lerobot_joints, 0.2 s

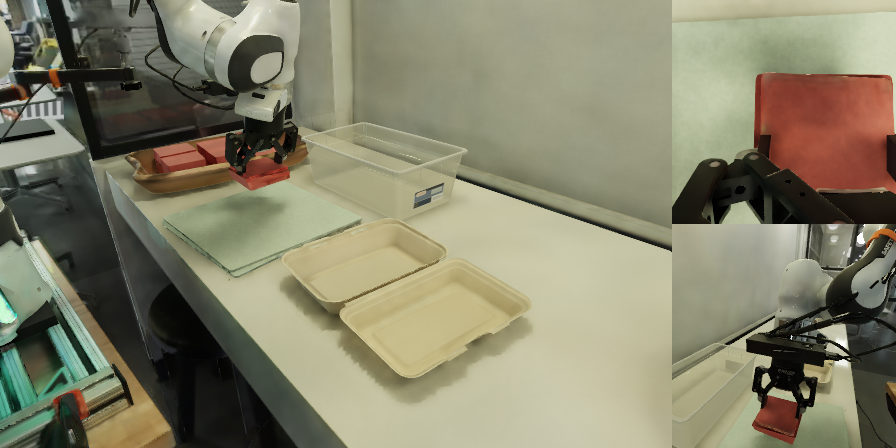R joints -70 37 65 -141 -29 153 112, 478 77 94, 1 36 -93, 100 -9 -2, 77. Camera 25 -689 409, 58 68 -45, 75 -66 -5
{"j1.pos": -70.1, "j2.pos": 37.0, "j3.pos": 65.1, "j4.pos": -140.8, "j5.pos": -29.1, "j6.pos": 153.1, "j7.pos": 111.8, "grip.pos": 87}

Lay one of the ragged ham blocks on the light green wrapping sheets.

{"j1.pos": -71.0, "j2.pos": 35.3, "j3.pos": 61.9, "j4.pos": -144.9, "j5.pos": -31.4, "j6.pos": 158.0, "j7.pos": 111.0, "grip.pos": 42}
